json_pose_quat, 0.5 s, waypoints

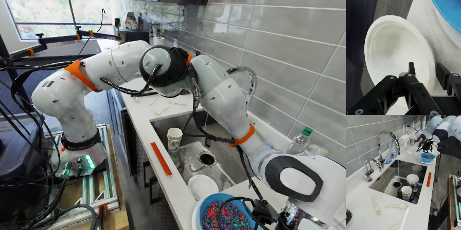R 368 -603 217, -59 -29 -75, 67 34 -66, 36. Camera 105 -601 774, 35 76 -55, 92 -39 5
{"arm": {"position": [0.368, -0.603, 0.217], "rotation": [0.187, -0.491, -0.798, 0.296], "gripper": 0.036}}

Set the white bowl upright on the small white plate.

{"arm": {"position": [0.372, -0.606, 0.211], "rotation": [0.175, -0.490, -0.803, 0.289]}}
